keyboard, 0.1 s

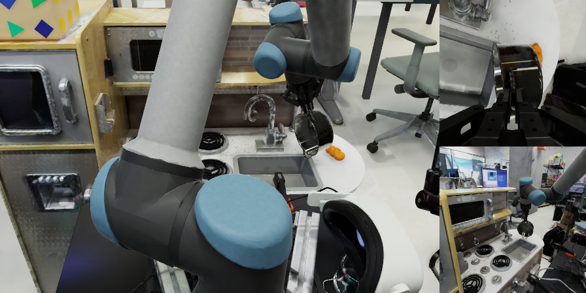R 253 516 1000, 34 93 15, 87 -37 32, 5. Camera 726, 1 55 84, 100 -1 0

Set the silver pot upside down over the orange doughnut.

> d14 f9 w8 i3 q2 l7 x4
